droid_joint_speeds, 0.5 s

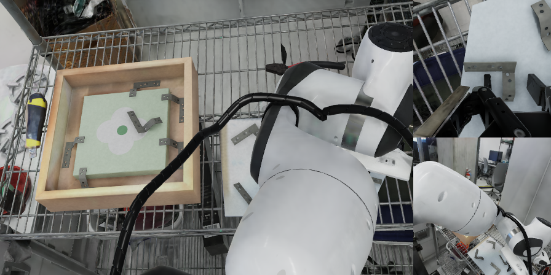R joints -30 69 6 -57 -8 120 -7, 660 -337 20, -12 4 -99, 27 96 0, 49. Camera 295 -207 866, 44 17 -88, 6 -98 -16

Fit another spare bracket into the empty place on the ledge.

[0.00, 0.00, 0.00, 0.01, 0.00, 0.00, 0.00, 0.89]
